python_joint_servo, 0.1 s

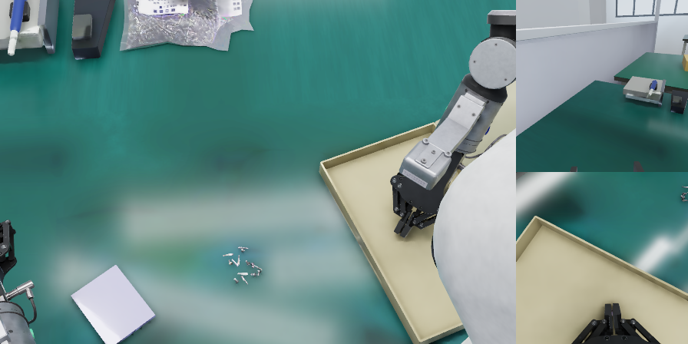R joints 10 71 -38 -97 13 -5 65, 278 -244 17, -10 56 -82, 99 16 -1, 1. L joints 0 12 4 -101 -11 25 -3, 568 218 143, 95 -14 -29, -15 -99 -1, 70. Camera 63 205 862, 41 -36 -84, -66 -76 0
right.servo_j([0.174, 1.240, -0.672, -1.698, 0.226, -0.088, 1.131])
right.gripper.move(0.001)
left.servo_j([0.007, 0.214, 0.073, -1.762, -0.188, 0.441, -0.055])
left.gripper.move(0.070)

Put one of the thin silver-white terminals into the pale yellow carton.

right.servo_j([0.178, 1.229, -0.674, -1.689, 0.221, -0.097, 1.132])
right.gripper.move(0.000)
